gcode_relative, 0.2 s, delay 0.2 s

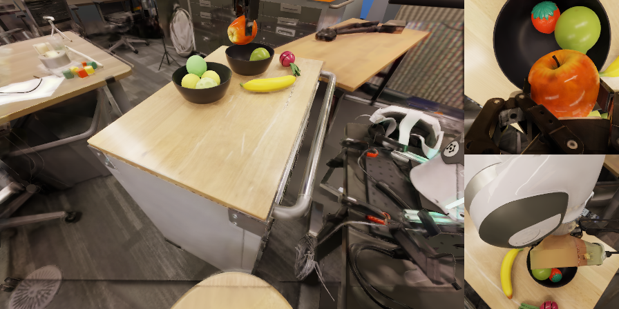R 622 -189 129, 1 1 -100, -69 72 0, 71. Camera 370 446 305, 29 -61 -74, -91 -41 -2

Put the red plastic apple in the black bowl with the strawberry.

G91 G1 X0.2 Y0.6 Z-19.7 A0.0 B0.1 C0.2 S31.1
